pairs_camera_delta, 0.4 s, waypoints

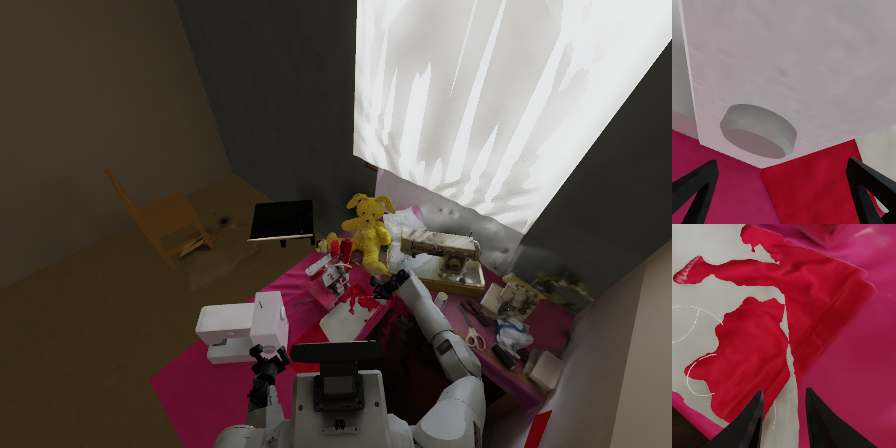R 202 363 1435, -57 53 63, 11 -71 70, 29. L -249 524 1127, -4 -17 99, 85 -52 -6, 90. Camera 1321, -2 -70 -71

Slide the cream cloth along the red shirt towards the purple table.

R: position x=+36 y=-26 z=-65 rotation rx=+0.4 ry=+0.6 rz=+0.6 grip=+2 | L: position x=+2 y=-2 z=+0 grip=-1
